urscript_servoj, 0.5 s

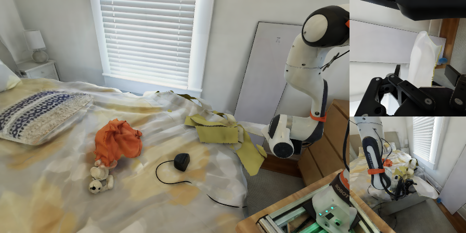R joints -3 40 -6 -146 -139 111 85, 432 -222 73, 57 -71 -40, -39 19 -90, 88. Camera -68 646 712, 75 -35 -56, -40 -91 4
servoj([-0.0551, 0.6976, -0.0996, -2.5488, -2.4330, 1.9398, 1.4822])
rq_move(0)

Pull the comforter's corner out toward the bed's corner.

servoj([0.0264, 0.6901, -0.1734, -2.6270, -2.5852, 1.8290, 1.8310])
rq_move(1)
